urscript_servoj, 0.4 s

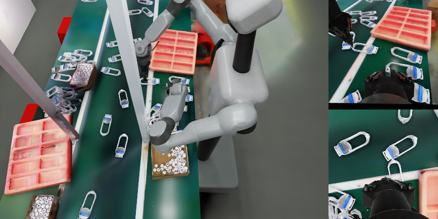R joints 54 44 -118 93 163 -36 40, 463 -303 72, 0 0 -100, -12 -99 0, 3. L joints -11 -80 83 -105 -88 29 -31, 285 -240 59, 17 -63 -76, -97 -26 0, 17. Camera 306 632 1272, 1 -51 -86, -100 -3 0
servoj([0.9345, 0.7725, -2.0531, 1.6219, 2.8498, -0.6270, 0.6938]) # right
rq_move(245) # right
servoj([-0.1901, -1.3989, 1.4410, -1.8326, -1.5294, 0.5036, -0.5446]) # left
rq_move(205) # left

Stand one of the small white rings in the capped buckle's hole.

rq_move(255) # right
servoj([-0.2201, -1.4254, 1.4732, -1.8207, -1.5626, 0.4670, -0.5465]) # left
rq_move(246) # left
